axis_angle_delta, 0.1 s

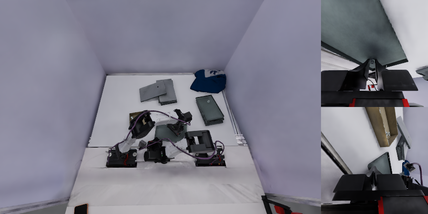R 108 72 25, 80 35 -49, 59 -30 75, 0. L 141 -93 25, -1 2 -100, 70 -72 -2, 19. Camera -167 40 969, 50 -1 -87, -1 -100 0

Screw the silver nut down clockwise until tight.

left position: 0.0 0.1 -0.8; rotation: 0.01 0.00 -1.00 7.7; gripper: 0.0
